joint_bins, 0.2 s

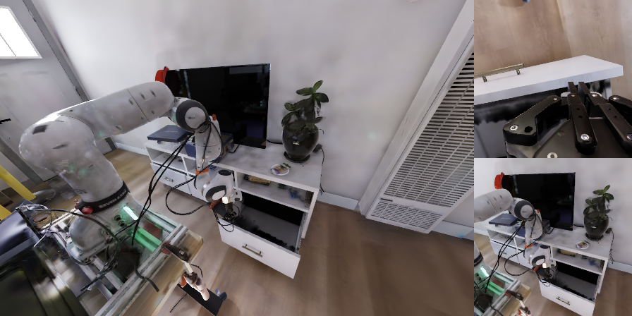R joints -25 76 -3 -111 -3 183 -11, 355 -207 308, -10 1 -99, 20 98 -1, 9. Camera -98 -589 1121, 72 44 -54, 48 -87 -7

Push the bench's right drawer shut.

128 132 128 118 129 144 129 4
